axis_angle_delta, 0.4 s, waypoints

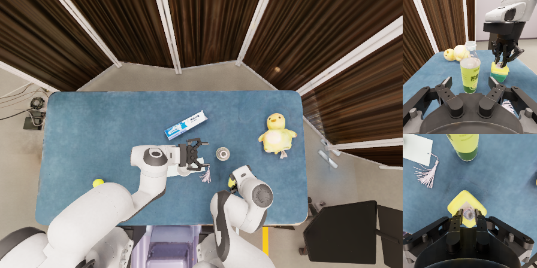R 334 -344 89, 0 0 -100, 51 -86 0, 26. L 459 -177 145, 9 -92 -39, -100 -8 -4, 85. Camera 435 -140 1048, 13 0 -99, 7 -100 1

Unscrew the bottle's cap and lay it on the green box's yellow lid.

right rotation: -0.45 -0.77 0.45 0.1; gripper: 4.8
left position: 0.1 -0.1 -0.2; rotation: -0.54 -0.21 -0.81 0.1; gripper: 8.5
